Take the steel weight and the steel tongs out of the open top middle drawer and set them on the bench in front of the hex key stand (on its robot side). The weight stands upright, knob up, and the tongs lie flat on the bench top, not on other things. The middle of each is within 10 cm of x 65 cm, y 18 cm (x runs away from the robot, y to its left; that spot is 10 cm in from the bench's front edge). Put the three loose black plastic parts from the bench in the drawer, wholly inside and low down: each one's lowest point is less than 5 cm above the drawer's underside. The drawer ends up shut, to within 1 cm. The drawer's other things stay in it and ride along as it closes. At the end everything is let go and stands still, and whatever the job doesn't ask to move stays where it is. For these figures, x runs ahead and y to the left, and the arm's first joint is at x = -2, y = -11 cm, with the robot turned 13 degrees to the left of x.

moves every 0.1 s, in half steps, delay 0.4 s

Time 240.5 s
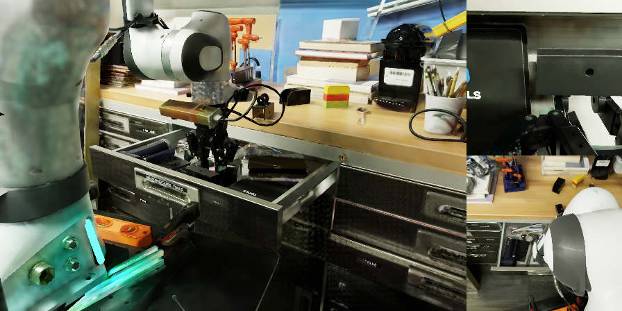C521 R489587444499600499420500559038e460426393

R499518507
R497522506
R496526504
R497526503
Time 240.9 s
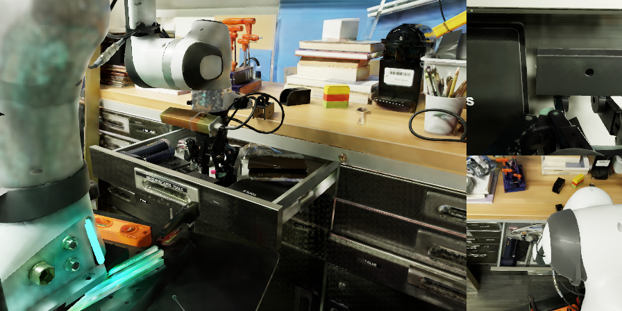C521 R489591445499600499419500559038e462429397

R494524500
R494522500
R493520499
R491520497
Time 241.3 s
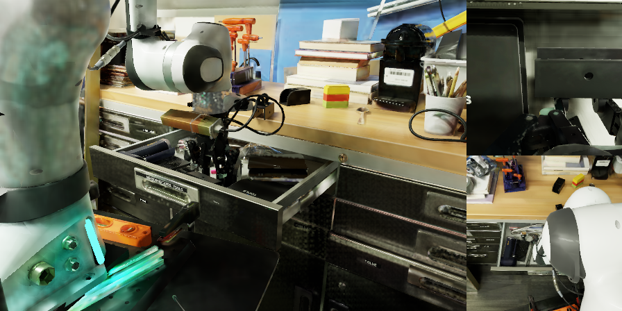C521 R489592446499600500419500559038e463429398

R491520497
R493518496
R493518496
R493518496
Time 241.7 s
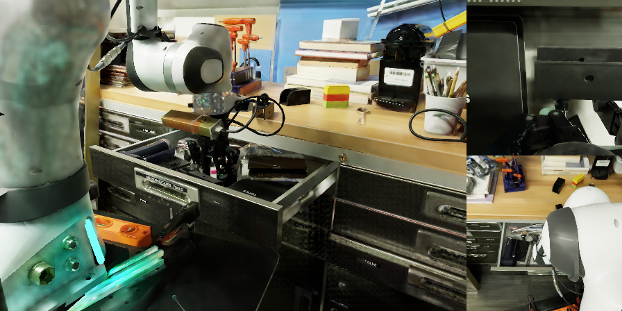C521 R489592446500600500420500559038e463430398

R493518496
R491518495
R491518495
R491518495
R491518495
R491516495
R496510496
R499502499
R499502499499500499514
R499502499499500499514
R499502499499500499514
R499500499499500499508
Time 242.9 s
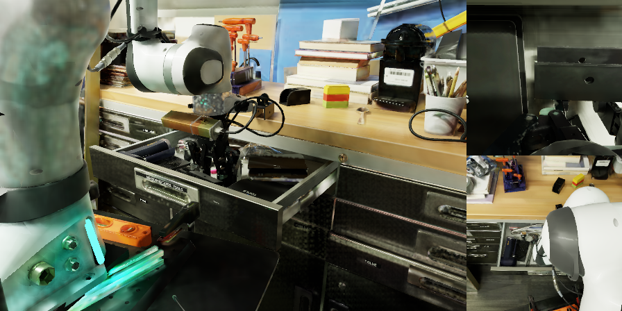C521 R490593446500600500420500560038e463430398

hold
R501494501
R503494500
R503494500
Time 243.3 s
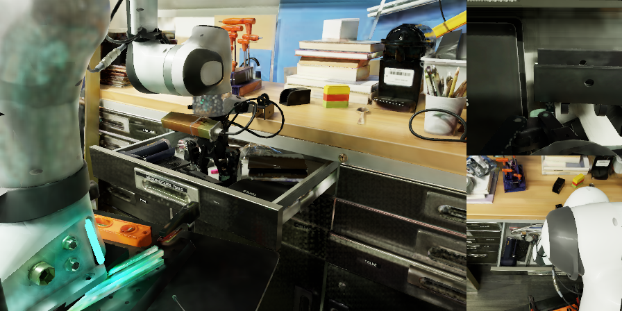C521 R489593446499600500420500560052e463430399

R501494499
R501494499
R500494497
R501468499
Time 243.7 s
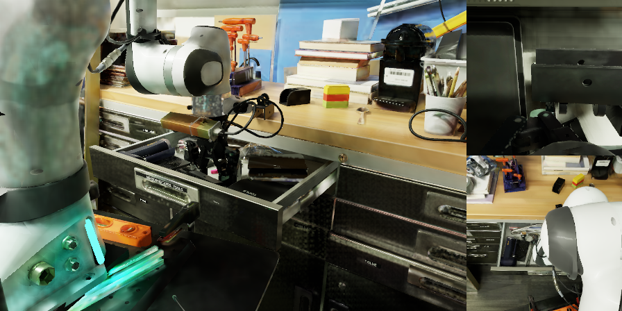C521 R489594446500600500420500560052e463431399

R501442501
R475416500
R446398498
R416418492
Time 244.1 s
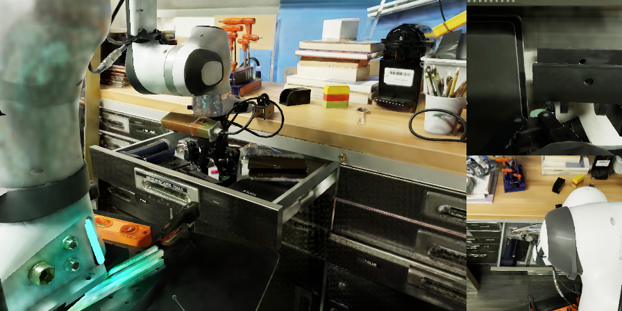C521 R490593446500600500420501560052e462430399

R396446484
R388474478
R412492476
R416506480
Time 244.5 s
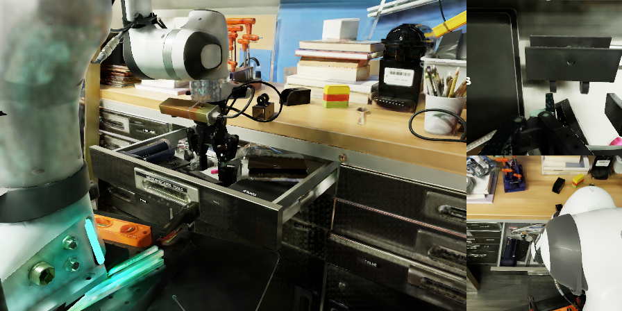C521 R487584449501600500420501560052e458426393

R419514486
R429516490
R439524488
R453532488
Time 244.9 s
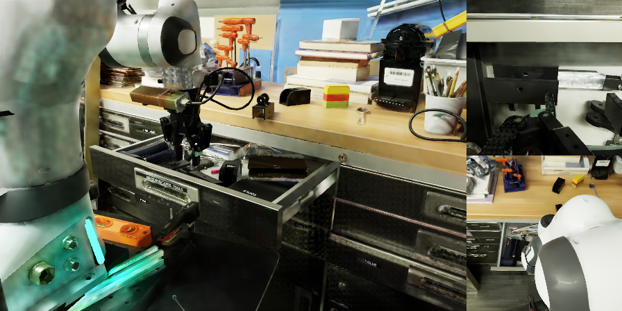C521 R473580448501600500420501560052e451421387

R464528479
R470524474
R473516468
R474510467
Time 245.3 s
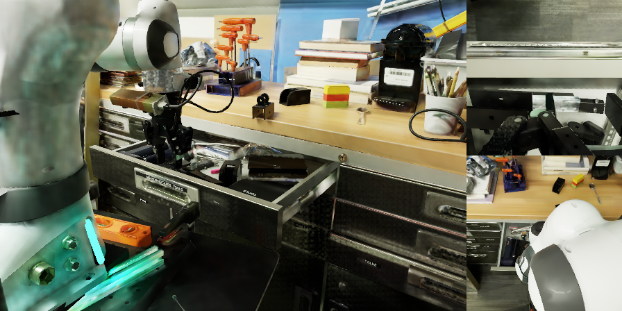C521 R463581447501600499420501560052e449421388

R471508461
R472506460
R477502464
R484498473
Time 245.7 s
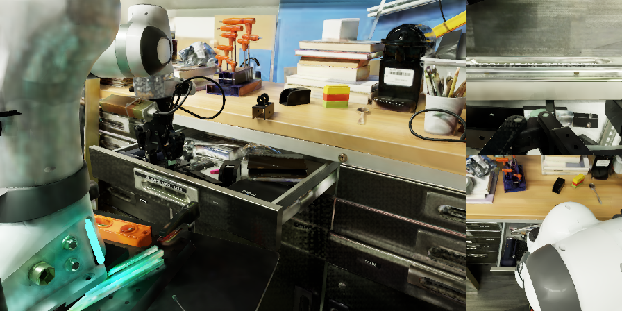C521 R459584445501600500420501560052e448422389

R488496478
R488494480
R488494478
R487494479
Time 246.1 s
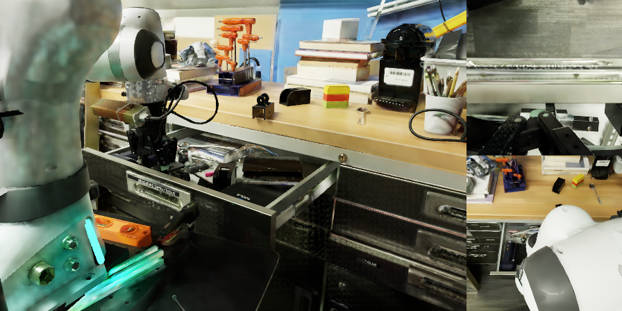C521 R456585440500600499420501560052e447422389

R490494482
R494494489
R497494492
R497496492
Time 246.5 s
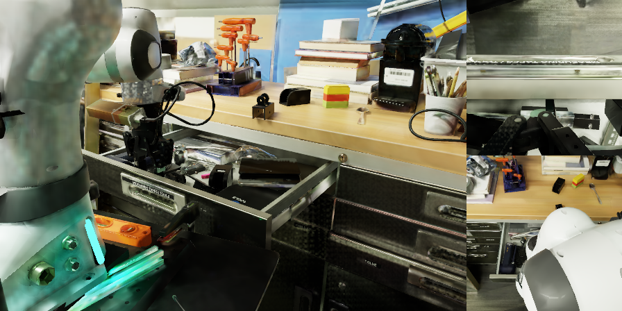C521 R454585438500600499420501560052e447421388

R498496493
R498496493
R498496493
R498496493
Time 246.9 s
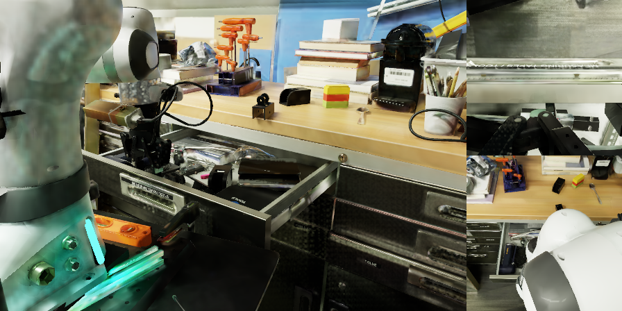C521 R454585437500600499420501560052e447421388

R499498496
hold
hold
hold
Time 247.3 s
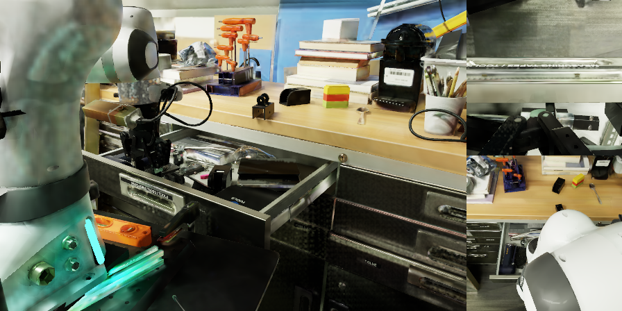C521 R453585437500600500420501560052e446421387

hold
hold
hold
hold
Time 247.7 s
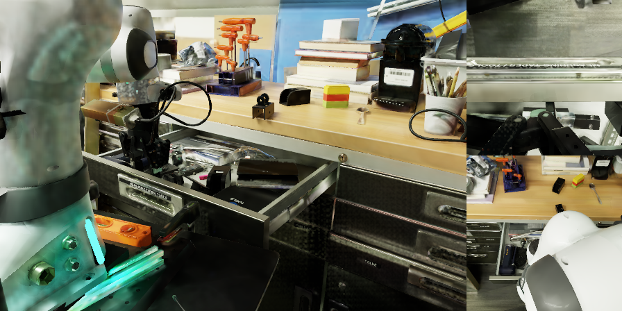C521 R453584436500600500420500560052e446420386

R506480508
R509458514
R516444538500502500500
R522436558499506501500
R522444560499506501500
R523464572497508503500
R520482577494508503500
R517498583494510503500
R517508592493510504500
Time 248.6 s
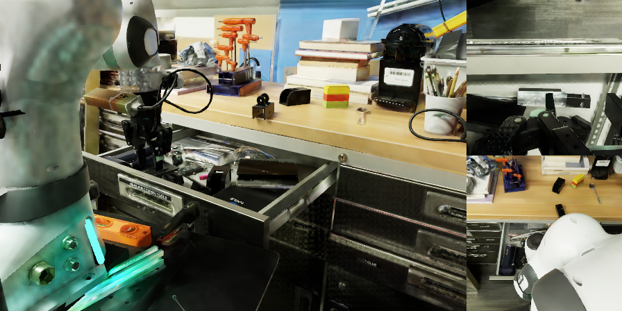C521 R455578442501600502421500561052e445419381

R516516596493512504500
R515520597493514504500
R515522600493514504505
R512522600492514506505
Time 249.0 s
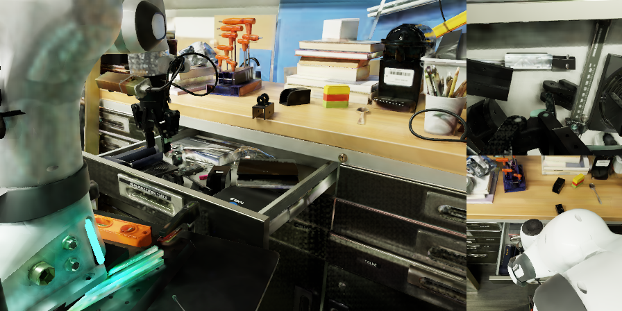C521 R458572453502600503422499563052e445418380

R510522596492514506500
R504522573492512506500
R501522562492510506500
R497522552493510507500
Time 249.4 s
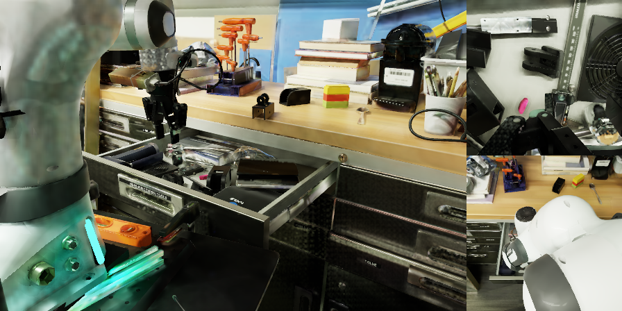C521 R461572467502600504425500566055e446421388

R495518548494510506500
R494518544494508506500
R495516537494508506500
R492516531494506506500
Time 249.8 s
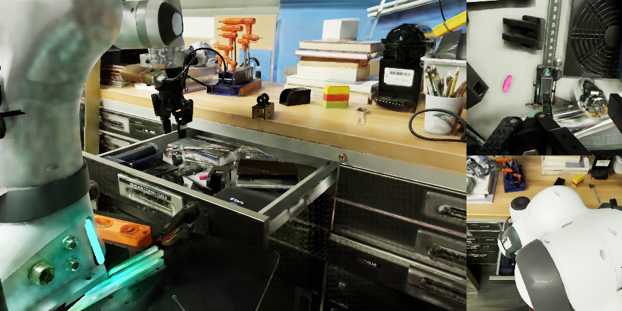C521 R464572477503600503428500569057e448425395

R491516527493506507500
R491516524493506507500
R491516524493508507500
R491516521494506506500
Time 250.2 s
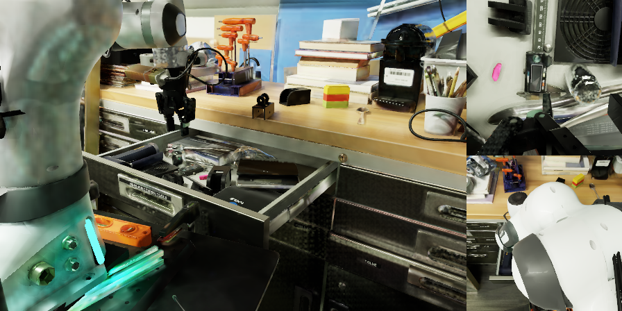C521 R465572483503600503429500571057e448427399

R489518517494506506500
R487518510494506506500
R486518506494504506500
R486516503493504504500
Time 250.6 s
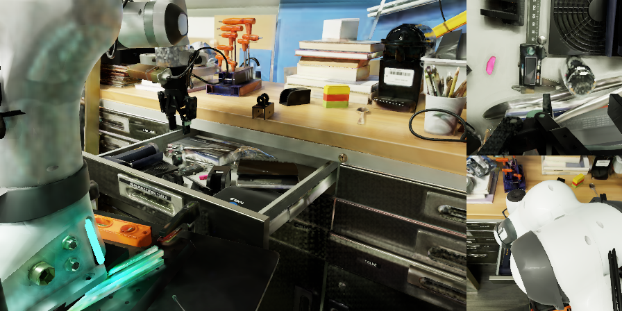C521 R465572486503600503430500571057e449428400

R486514503494504506500
R486514503494504506500
R487512504494504506500
R492510503
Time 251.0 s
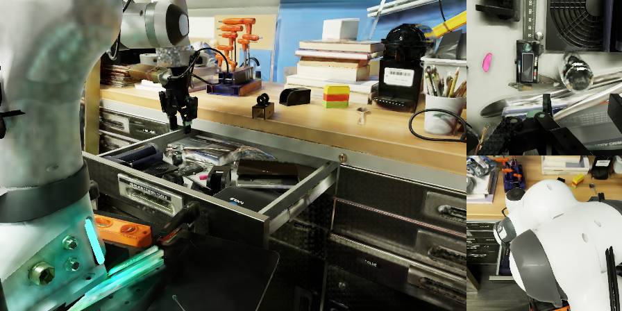C521 R466573488503600503431500572057e449428402

R497506503
hold
hold
R503498497
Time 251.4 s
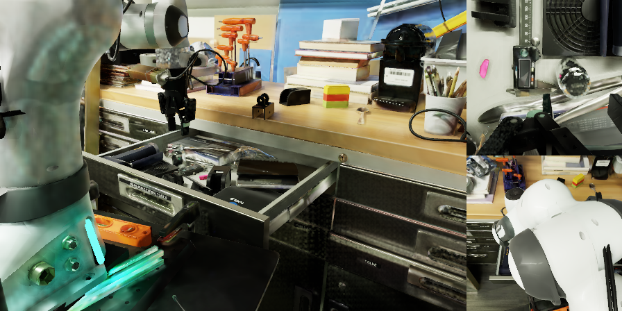C521 R464574488501600501432500573057e449429403

R503496497
R503496497
R503496497
R503496497
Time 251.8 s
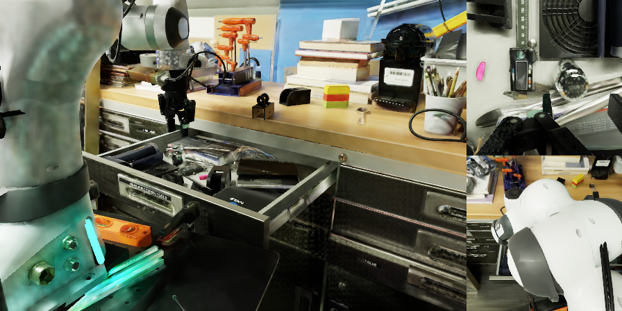C521 R464575488500600500432500574057e449430404

R503496497
R501496496
R501496496
R500496497
R500496497
R497496497
R497498497
R499498496
R499500496
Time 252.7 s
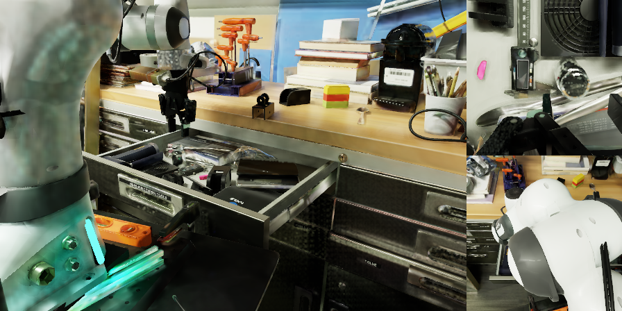C521 R464575488500600500432500573057e449430404

R499500496
R499502496
hold
hold
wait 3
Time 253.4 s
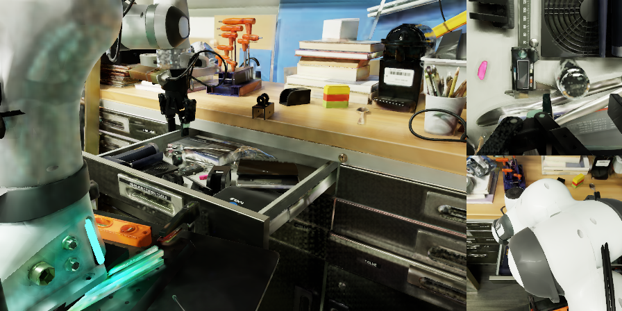C521 R464574488500600500432500573057e449430403

R499526501
R499550501
R499554504
R500564508
R500566511
R500562514
R502556516
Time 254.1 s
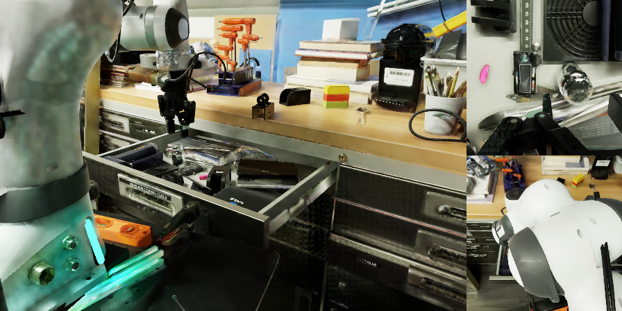C521 R463576487500600499432501573057e449430404

R502550518
R503542520
R502538521
R503538523
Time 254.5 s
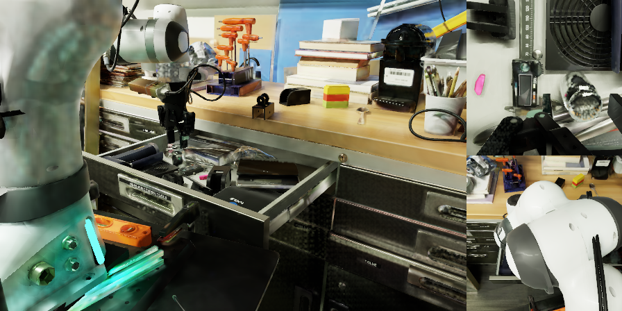C521 R463583486499600499432501573057e450433408

R503538523
R503536523
R503532523
R503526523
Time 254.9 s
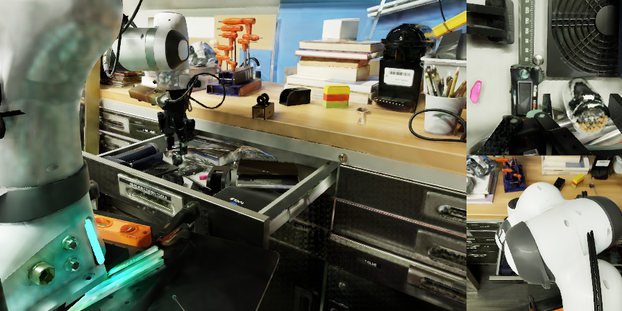C521 R463587485499600499432501573057e450435410

R505520521
R505518521
R505518521
R503518517
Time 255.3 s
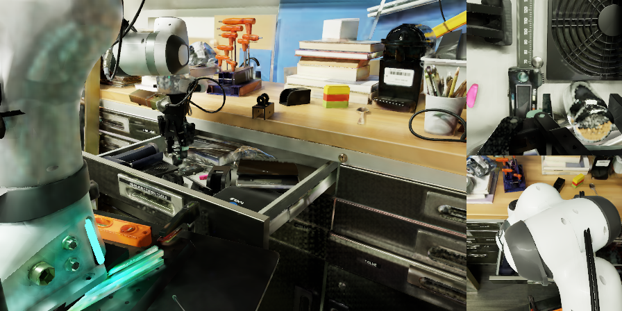C521 R463589485499600499432501573057e451437412

R502514513
R502508507
hold
hold
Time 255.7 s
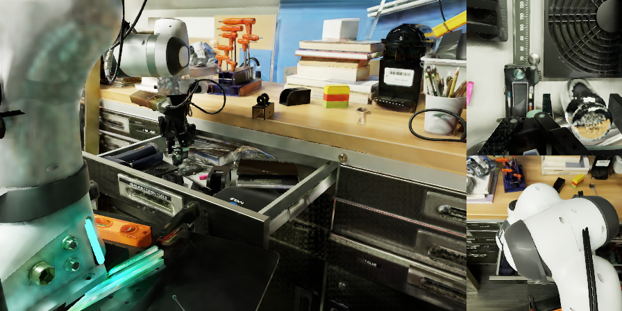C521 R463590487499600499432500573057e451438413

R500494497
R500496497
R500496494
R499496496
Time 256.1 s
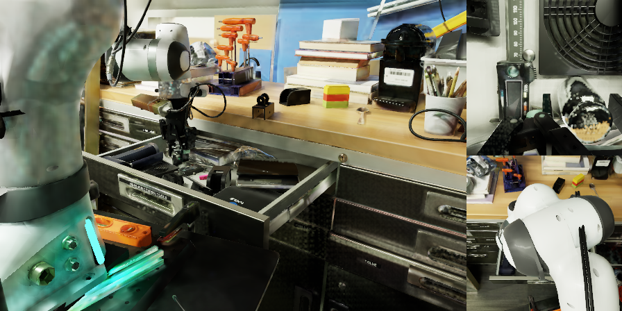C521 R463592488499600500432500573057e451440415

R499496496
R500496494
R501496496
R501496496
R501496496
R501496496
R500496494
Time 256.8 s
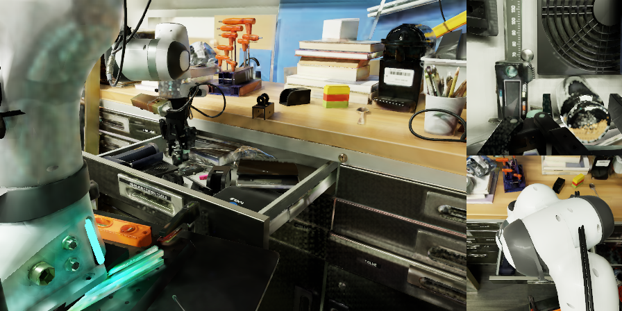C521 R463592488500600500432500573057e451440415

R500496494
R500498494
hold
hold
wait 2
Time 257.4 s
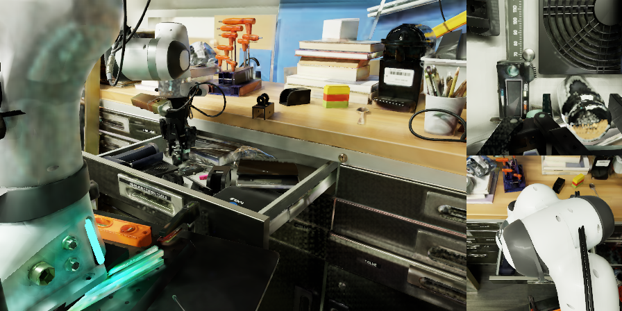C521 R463592488500600500432500573057e451439414

hold
R500500503500500500460
R500500503500500500460
R500500503500500500460
R500500503500500500460
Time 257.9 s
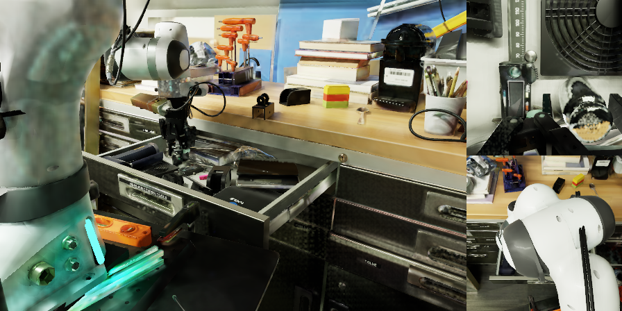C521 R463592488500600500432500573057e451439414

R501500501500500500462
R501500501500500500462
R501500501500500500462
hold
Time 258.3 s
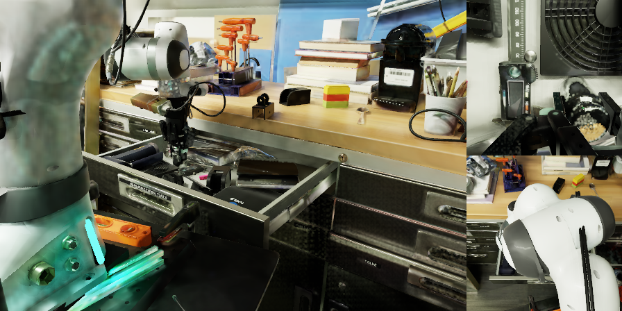C521 R463592488500600500432500573038e451439414

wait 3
R501476501
R501450501
R501408501
R499368501
R500336503
R499320504
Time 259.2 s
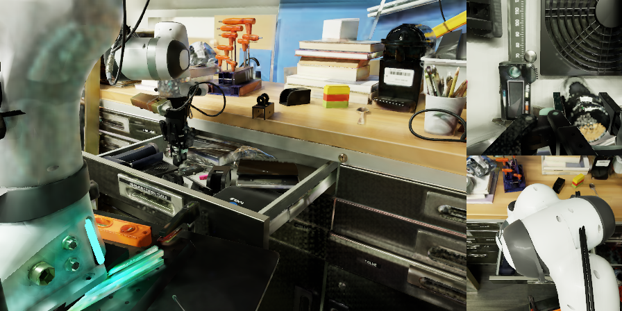C521 R463592488500600500432500573039e451438413

R499318507
R499322513
R505340538
R510354565
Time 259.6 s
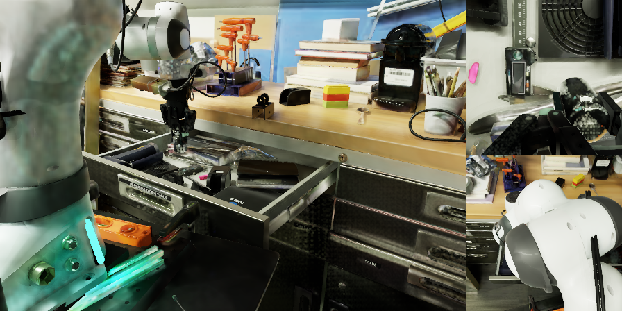C521 R464578490500600499432501574039e449432406

R516394587
R520430600
R522460607
R516484585
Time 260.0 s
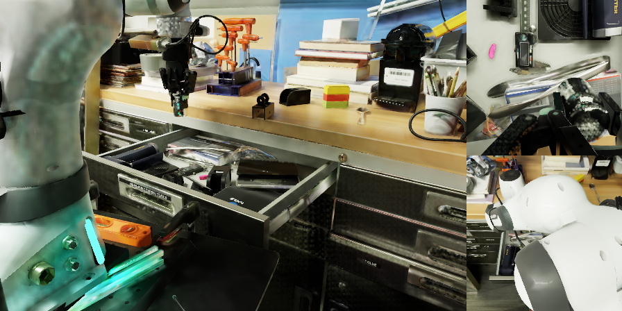C521 R466553492501600500433501574039e447424395

R519498590
R520504597
R525502610
R520500592
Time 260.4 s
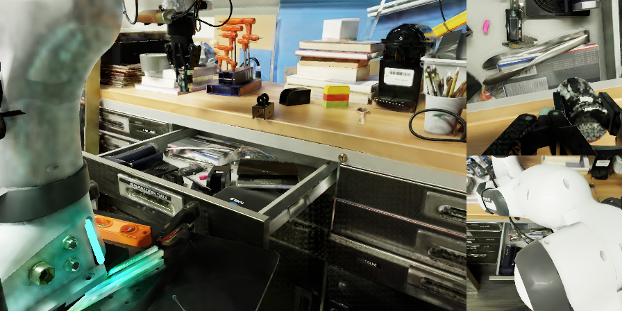C521 R468541503502600501433501574039e447425396

R522500596
R522498599499496504490
R525496610499494504490
R517496592501494504490
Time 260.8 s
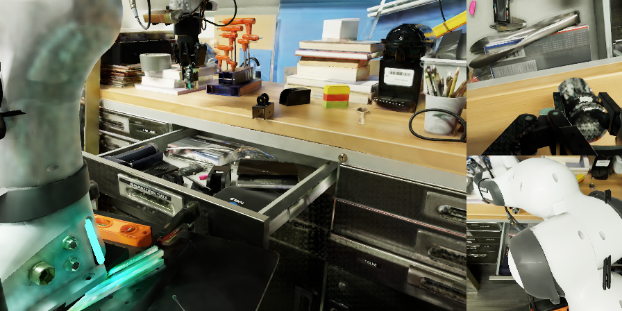C521 R471542513502600500433501575039e449430404

R519502596501494504490
R520508600500494506490
R523508608500494506490
R519506593500494506490
